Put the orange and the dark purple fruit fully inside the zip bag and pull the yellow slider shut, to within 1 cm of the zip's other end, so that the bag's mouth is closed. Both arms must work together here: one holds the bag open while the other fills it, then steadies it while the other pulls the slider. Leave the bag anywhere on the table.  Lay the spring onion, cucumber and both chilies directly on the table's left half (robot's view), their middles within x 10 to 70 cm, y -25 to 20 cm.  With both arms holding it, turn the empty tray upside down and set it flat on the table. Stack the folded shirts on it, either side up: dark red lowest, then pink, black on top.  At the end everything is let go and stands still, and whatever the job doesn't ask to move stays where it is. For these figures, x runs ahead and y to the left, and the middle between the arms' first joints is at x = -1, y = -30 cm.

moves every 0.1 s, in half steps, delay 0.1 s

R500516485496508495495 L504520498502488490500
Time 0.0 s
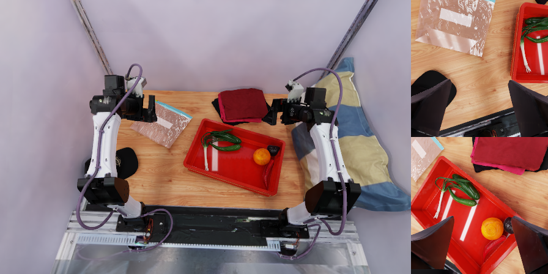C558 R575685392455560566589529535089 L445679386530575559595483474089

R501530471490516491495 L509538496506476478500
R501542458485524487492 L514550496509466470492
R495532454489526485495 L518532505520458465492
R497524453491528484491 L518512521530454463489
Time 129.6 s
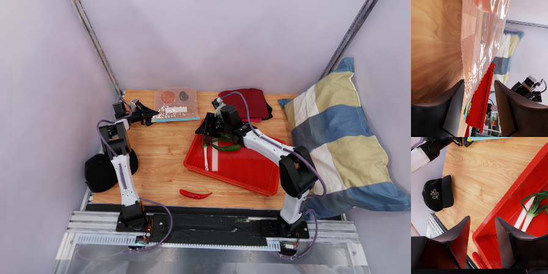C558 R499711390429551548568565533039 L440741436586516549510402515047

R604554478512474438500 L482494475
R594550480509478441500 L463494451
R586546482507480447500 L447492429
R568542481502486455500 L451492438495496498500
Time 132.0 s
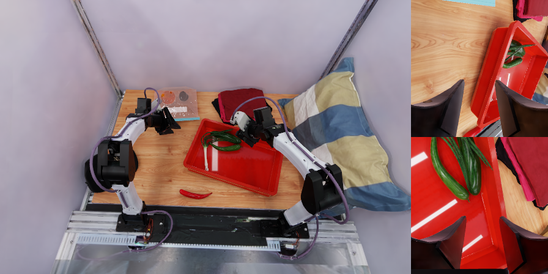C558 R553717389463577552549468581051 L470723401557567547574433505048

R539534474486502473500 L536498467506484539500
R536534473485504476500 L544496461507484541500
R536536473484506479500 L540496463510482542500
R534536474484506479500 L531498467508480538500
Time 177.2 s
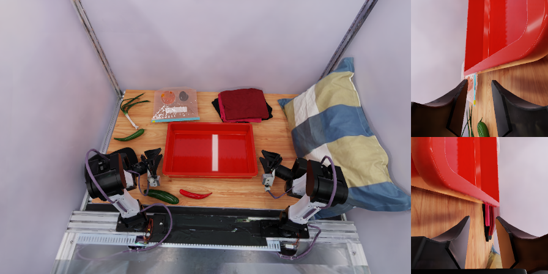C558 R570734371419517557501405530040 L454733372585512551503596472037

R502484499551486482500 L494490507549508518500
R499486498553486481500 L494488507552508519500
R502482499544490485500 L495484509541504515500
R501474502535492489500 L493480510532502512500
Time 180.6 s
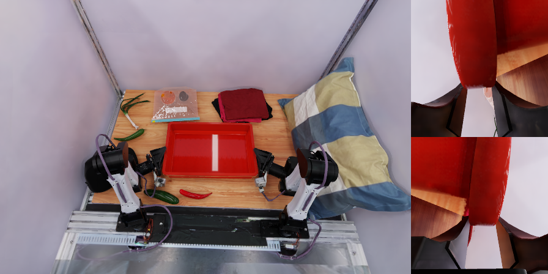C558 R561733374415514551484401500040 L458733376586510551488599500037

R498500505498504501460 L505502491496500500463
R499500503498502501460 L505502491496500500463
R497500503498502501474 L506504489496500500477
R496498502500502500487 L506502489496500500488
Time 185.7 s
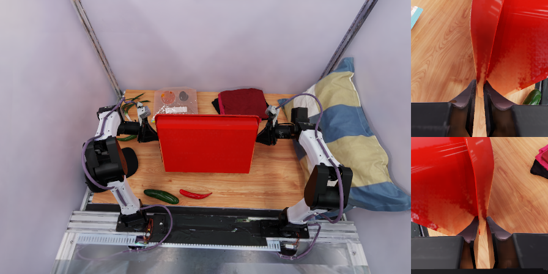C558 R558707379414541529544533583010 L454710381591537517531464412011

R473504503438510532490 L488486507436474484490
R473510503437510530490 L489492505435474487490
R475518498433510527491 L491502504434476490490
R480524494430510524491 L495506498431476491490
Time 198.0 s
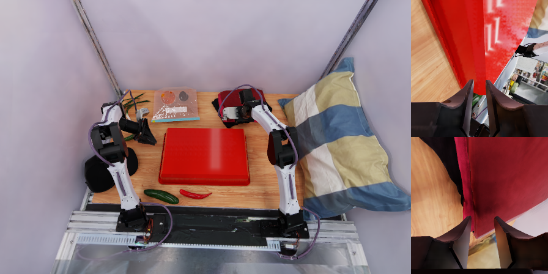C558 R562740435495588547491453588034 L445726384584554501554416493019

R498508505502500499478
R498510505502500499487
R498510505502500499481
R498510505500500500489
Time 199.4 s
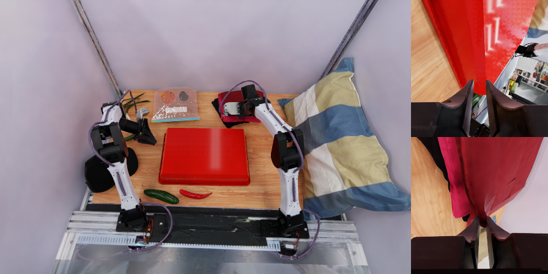C558 R562724435494582557492443582009 L445726384584554501554416493019

R472346466527500501491
R467354464527500501491
R462350464528502503491
R446346462533504505491
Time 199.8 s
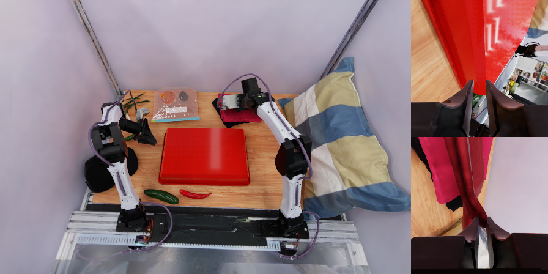C558 R557704432492574567491433574009 L445726384584554501554416493019

R434340459537506505491
R426364452536508506491
R428388451531512506491
R447412460527514506491
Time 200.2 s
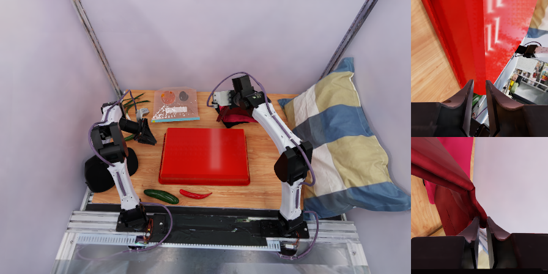C558 R544689426491566575490425565009 L445726384584554501554416493019

R453426464525516507491
R452428464527518506491
R457428467527516508491
R447428464528516509491
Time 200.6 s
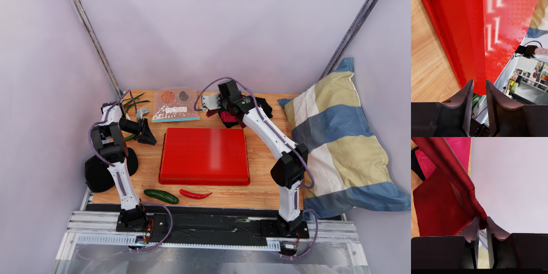C558 R534685420493562578490422561009 L445726384584554501554416493019

R441430465529516511491
R450430472529516511491
R443434470529516511491
R445446474528518509491
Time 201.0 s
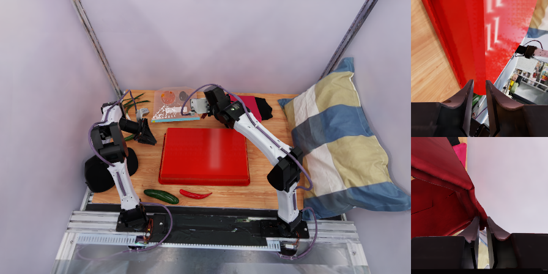C558 R523681413494556582492418556009 L445726384584554501554416493019

R449454479526518508491
R465470489520516506491
R473476492518516505491
R481476495515516504491
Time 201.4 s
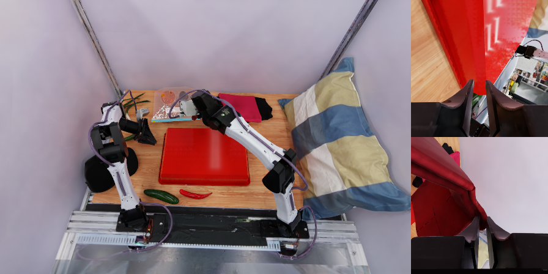C558 R514677408495550586494414550009 L445726384584554501554416493019

R480472494516516506491
R478476490515512504491
R482482488512510503491
R488486492510510502491
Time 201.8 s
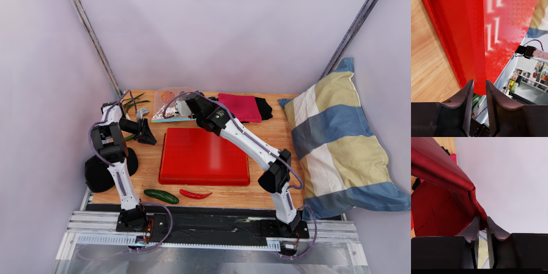C558 R510675407496547588497411546009 L445726384584554501554416493019

R489486496510512502491
R489486496510512502491
R488486492510510502491
R492486492509510500491
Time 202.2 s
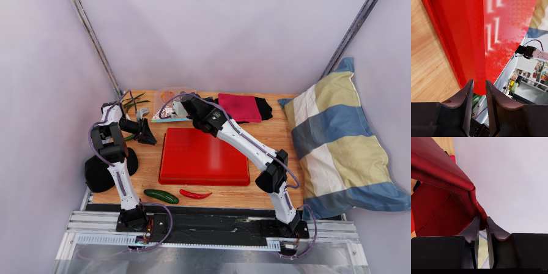C558 R508675406497545589498411545009 L445726384584554501554416493019

R498488495509508500491
R502488499507508501491
R504488500507508501491
R504490500507508501491
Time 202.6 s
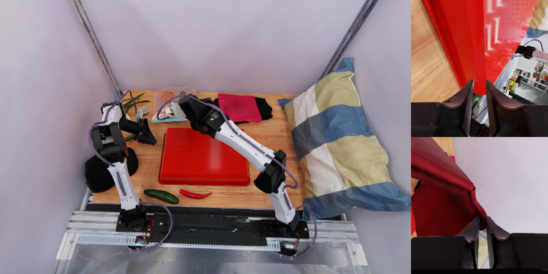C558 R506674405498544590498410544009 L445726384584554501554416493019

R504488500507508501491
R504490500507508501491
R501492502505506502491
R498494501
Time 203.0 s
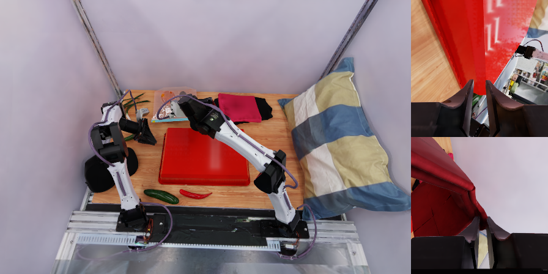C558 R507674405501543590499410543009 L445726384584554501554416493019

R496496502
R496496502
R498496501
hold
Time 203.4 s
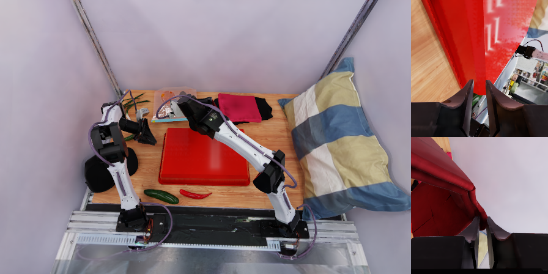C558 R507673405502542591500409542009 L445726384584554501554416493019

hold
hold
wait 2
R499524478489498500491
R499544457478498499491
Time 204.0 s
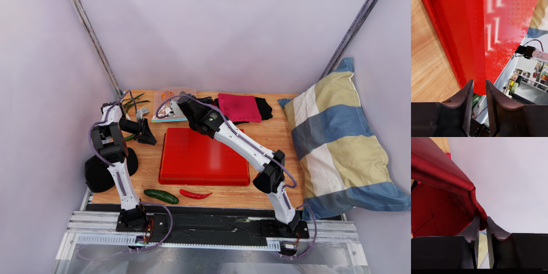C558 R507673405501541591501409541009 L445726384584554501554416493019

R500564435467498499491
R502576416456496495491
R507568427459496496491
R514564422456498495491
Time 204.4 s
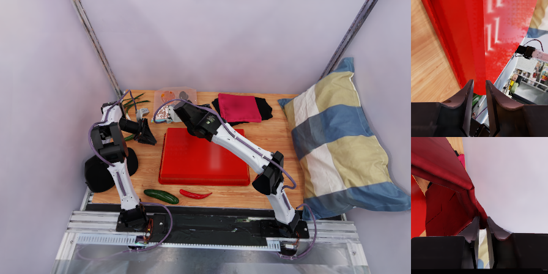C558 R505679398500550587502413550009 L445726384584554501554416493019

R518560416456498495491
R518554416456500495491
R514560408459498496491
R515562406461498495491
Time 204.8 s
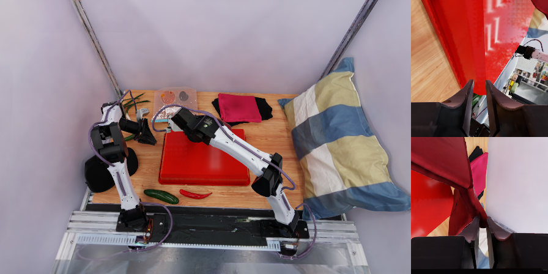C558 R504687389499563577502423563009 L445726384584554501554416494019

R519564413463500495491
R523566409469500494491
R526560410474500496491
R528554415479500496491
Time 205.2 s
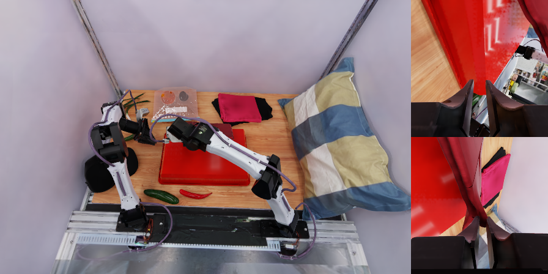C558 R503697378500573568501432573009 L445726384584554501554416494019

R520550421483500501491
R515554426486502504491
R516554432486502502491
R514562433486500502491
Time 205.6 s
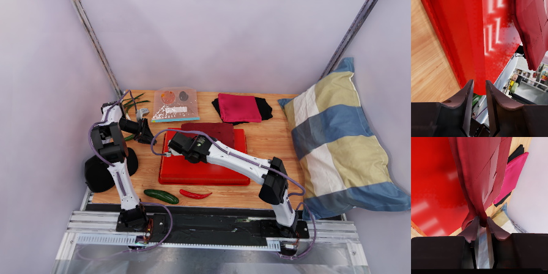C558 R505706368501577564500436577009 L445726384584554501554416494019

R513566435486500502491
R515558445486502502491
R515560445484502503491
R513566444481502502491
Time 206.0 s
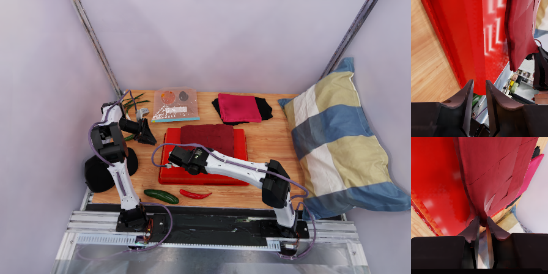C558 R504716361501579561500439579009 L445726384584554501554416494019

R518558451482500499491
R518560451478500499491
R517560453471500499491
R520550461475500498491
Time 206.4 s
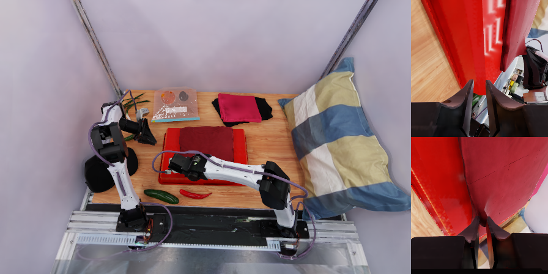C558 R504723356499581558502442581009 L445726384584554501554416494019

R521538464478498494491
R524528470482498493527
R525524473483498492527
R525524473485498491524
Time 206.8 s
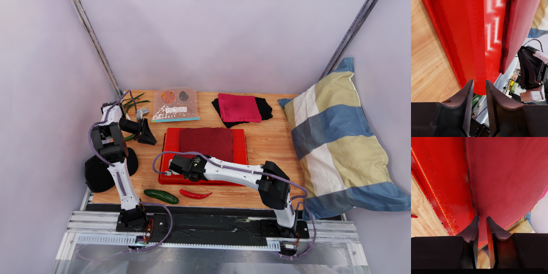C558 R503726355497584555503445584022 L445726384584554501554416494019

R529522476484498489500
R528516479487500490500
R521506484492500492500
R516500491495500493500
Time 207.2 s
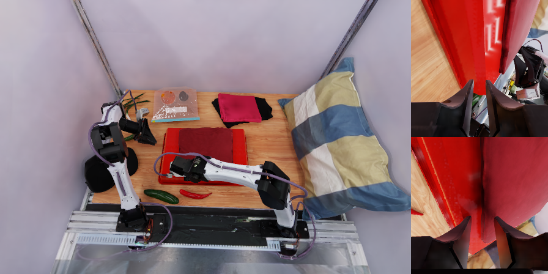C558 R504729352499586551502449586035 L445726384584554501554416494019

R513476475
R509454457
R506412469
R502376490
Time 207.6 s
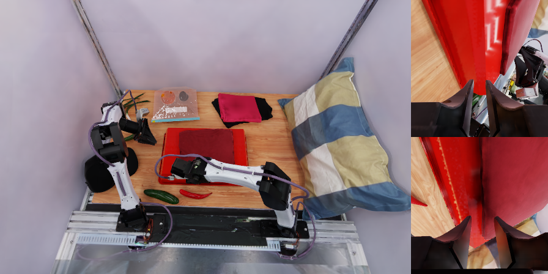C558 R507728348502588548499452588035 L445726384584554501554416494019

R512392536504502505500
R533430566
R555472585
R542494571
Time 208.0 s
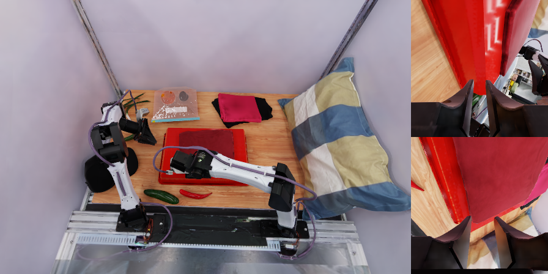C558 R508713351499587549503451587035 L445726384584554501554416494019

R534506568500494496500
R526508569502492499500
R528508584503492503500
R520500576506494504500
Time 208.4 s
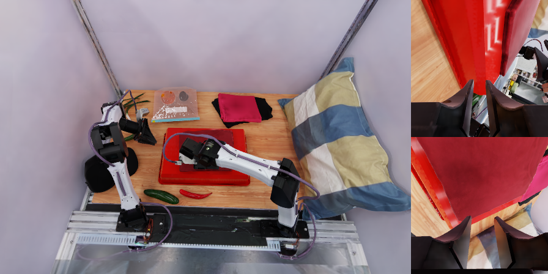C558 R516715360503588547502453588035 L445726384584554501554416494019

R520500581506492504500
R518502581506490504500
R523506588506490504500
R520502576506492504500
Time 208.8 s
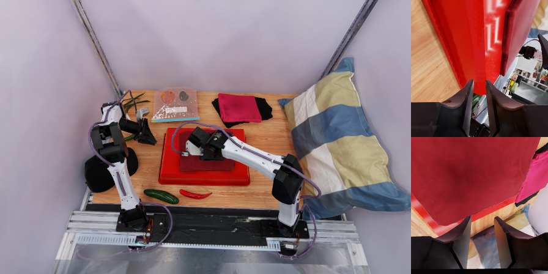C558 R522716370503589546502454589035 L445726384584554501554416494019

R523502582506494504500
R519504583506492504500
R524508594506492504500
R517508582507492501500
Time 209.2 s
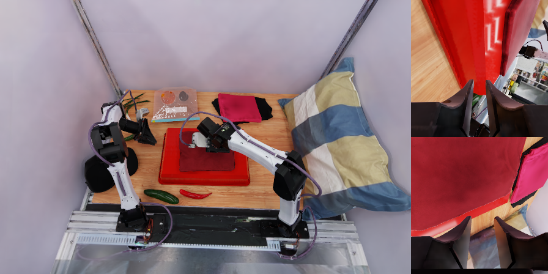C558 R528716379502589546503454589035 L445726384584554501554416494019

R519512588507492501500
R514516592506492499500
R517520604504492500500
R512514593505494502500
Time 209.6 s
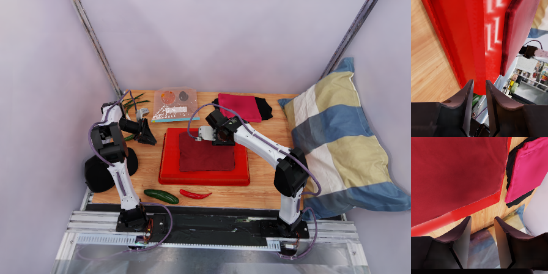C558 R534717388502589546502454589035 L445726384584554501554416494019

R518510595508494503500
R518508595508492503500
R519508607508490503500
R513510595507492501500
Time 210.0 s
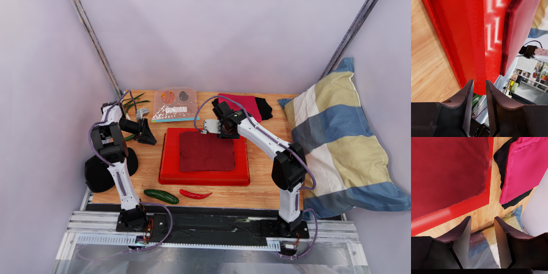C558 R540719398502589546502454589035 L445726384584554501554416494019

R520516596507492501500
R521520593506492499500
R524522605507492501500
R518518590507492501500
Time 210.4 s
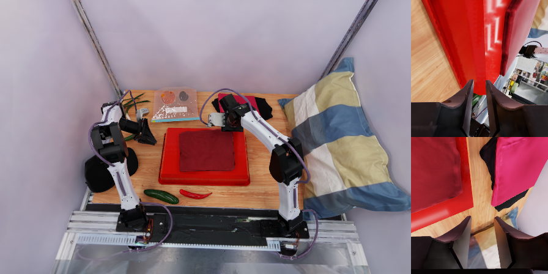C558 R545721408501589545502455589035 L445726384584554501554416494019

R519538583507494501500
R515554574507494501500
R511570580507492501500
R507562571507494501500
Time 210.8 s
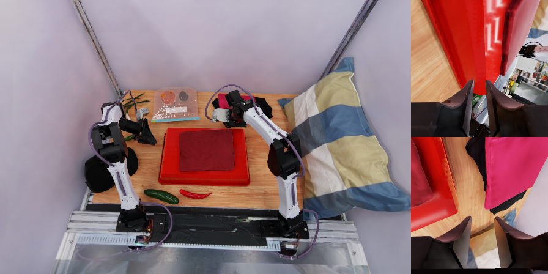C558 R550725416502589545502455589035 L445726384584554501554416494019

R506562567509494500500
R506552563510496502500
R501548563512494501500
R500546555509496500500
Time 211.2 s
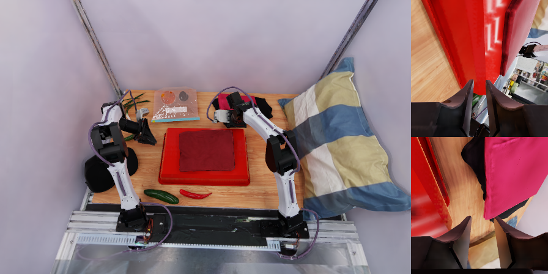C558 R552733421501589545501455589035 L445726384584554501554416494019

R501544552507496501500
R500536550507496501500
R499528553510496502500
R498518549510496502500
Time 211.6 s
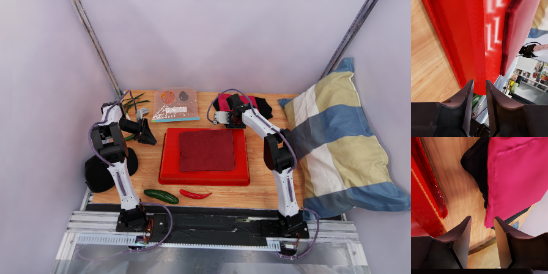C558 R552739424501590544500456590035 L445726384584554501554416494019

R498516549510498502500
R497516547510498502500
R498520549509498500500
R500524546509498500500
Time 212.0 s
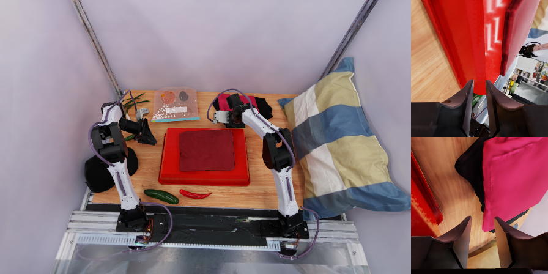C558 R552740426501589545501455589035 L445726384584554501554416494019

R500522546507498501500
R502518540507498501500
R502512539509498500500
R501510532507496501500
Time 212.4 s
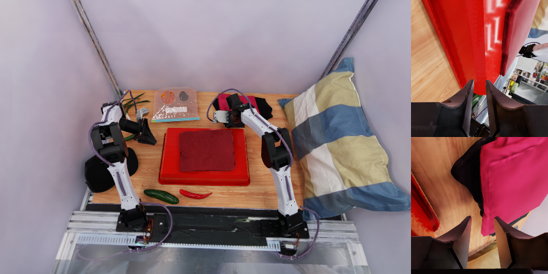C558 R552742428501589545501455589035 L445726384584554501554416494019

R501510532506496499500
R500510530506496499500
R501510532509498500500
R501510528506498499500
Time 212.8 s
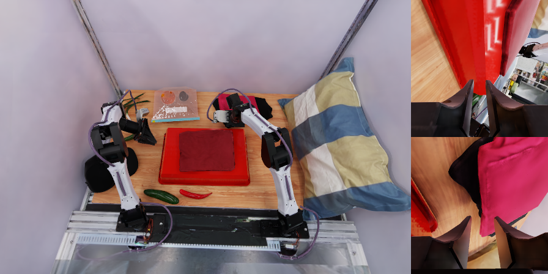C558 R552743429500589546500454589035 L445726384584554501554416494019

R502506519
R499500512
R498494505
R496494502
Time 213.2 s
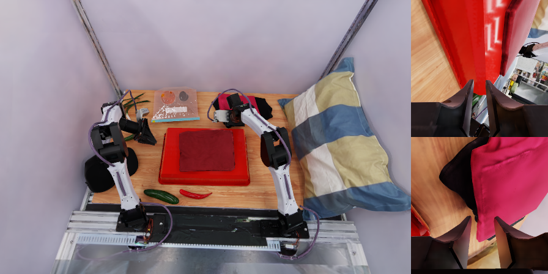C558 R552744432500588547499453588035 L445726384584554501554416494019

R498496501
R499496498
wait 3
R501502502500500500486
R500506504500500500486
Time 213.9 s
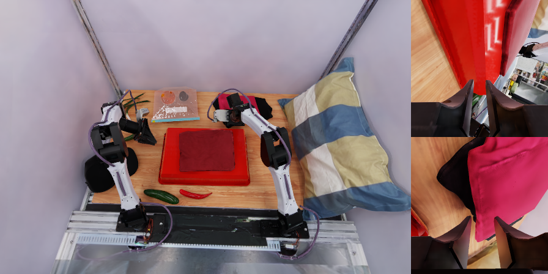C558 R552744432500588548499452588034 L445726384584554501554416494019

R500508504500500500478
R500512504500500500487
R501514502498500501481
R500514500498500501489
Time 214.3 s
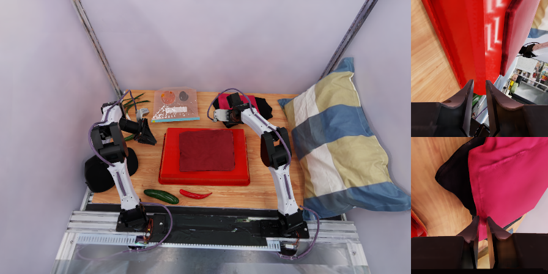C558 R552744432500588548499452588010 L445726384584554501554416494019

R498512501498500501491
R500512500500500500491
R501512502500500500491
R499482498504500500491
R500452496509500500491
R500408489515500500491
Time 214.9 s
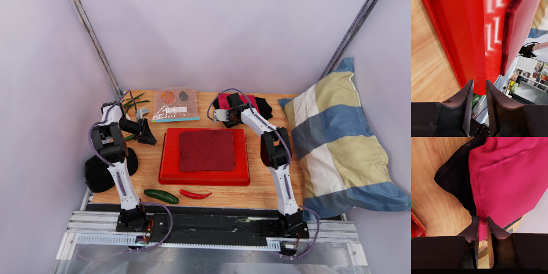C558 R552744433499587549499451587009 L445726384584554501554416494019

R499362483522502499491
R497320477529502501491
R497344479523502498491
R493348470521500497491
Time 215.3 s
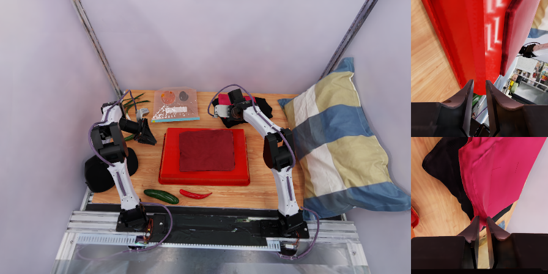C558 R551730433498583556501444583009 L445726384584554501554416494019

R487358464520500496491
R483344462523502497491
R484356470523502498491
R477328473530502500491
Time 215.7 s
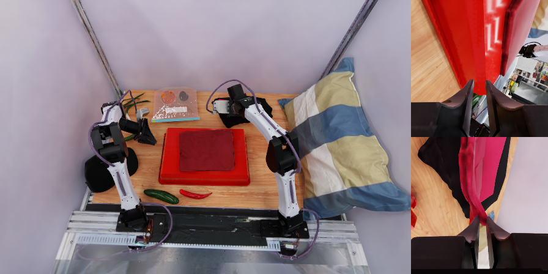C558 R549717430499579561499439579009 L445726384584554501554416494019

R476316469535504500491
R484350474529506501491
R468348462531506502491
R457344451534506503491
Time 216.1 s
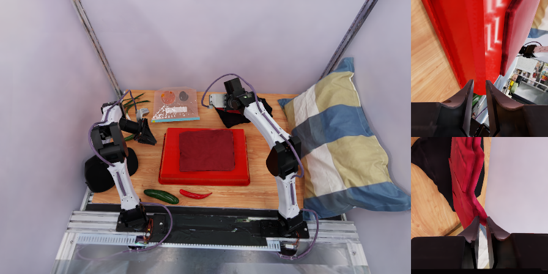C558 R544700429498572569498431572009 L445726384584554501554416494019

R468368457529506502491
R460372454532506503491
R463378451533508505491
R469382455535512504491
